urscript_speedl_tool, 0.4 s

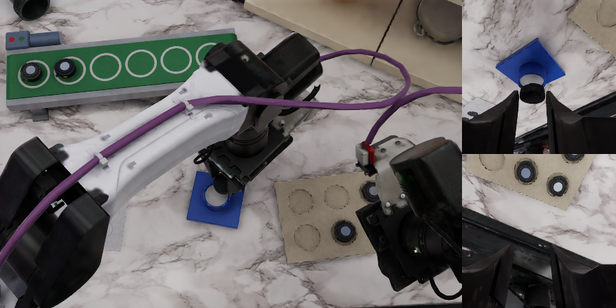R 219 735 144, -17 94 29, 87 0 49, 43. L 6 784 261, 5 100 2, 70 -2 -71, 28. Camera 853, 1 94 35, 100 -1 0

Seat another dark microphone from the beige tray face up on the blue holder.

speedl(in_tool([0.000, 0.000, -0.003, 0.00, 0.01, 0.00]), a=5) # right
rq_move(124) # right
speedl(in_tool([-0.001, 0.000, 0.002, 0.00, -0.02, 0.00]), a=5) # left
rq_move(255) # left
